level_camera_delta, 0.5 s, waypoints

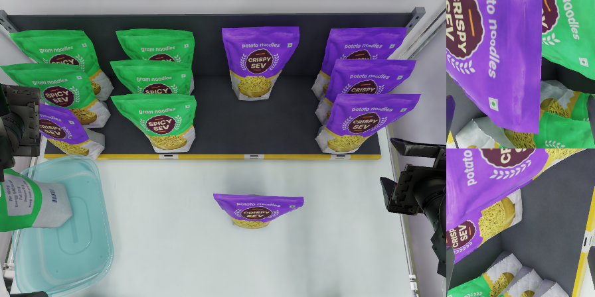R 331 575 163, 22 69 69, 0 70 -71, 84. L -405 563 266, -46 67 58, 18 -57 80, 85. Camera 902, -1 95 32, 100 1 0

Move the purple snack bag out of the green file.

R500500500500500500501 L486500510501496504501
